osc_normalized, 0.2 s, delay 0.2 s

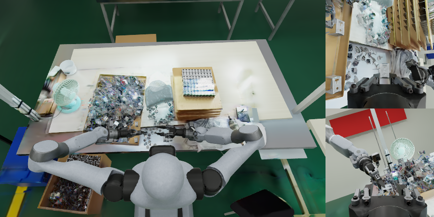R 386 27 165, 13 99 3, 95 -11 -31, 55. L 386 131 131, 22 -86 -46, -2 -48 88, 21. Camera -135 -1 1319, 52 -1 -86, -3 -100 -1

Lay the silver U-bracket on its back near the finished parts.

[-0.001, 0.018, -0.003, 0.009, -0.002, -0.004, -0.21, -0.005, -0.038, 0.039, -0.128, 0.071, 0.050, 1.00]
